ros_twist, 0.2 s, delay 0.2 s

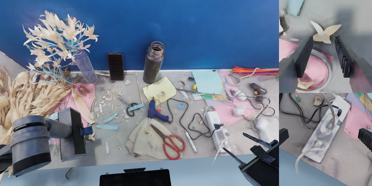R 309 -393 134, 57 1 -82, 49 -81 32, 92. L 377 212 43, 2 -7 -100, -96 -27 0, 28. Camera 306 22 622, 43 -8 -90, -7 -100 6

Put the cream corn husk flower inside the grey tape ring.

right_twist: {linear: {x: 0.000, y: 0.000, z: 0.000}, angular: {x: 0.00, y: 0.00, z: 0.00}}
right_gripper: {position: 0.092}
left_twist: {linear: {x: 0.003, y: -0.008, z: -0.014}, angular: {x: -0.02, y: 0.00, z: -0.11}}
left_gripper: {position: 0.042}
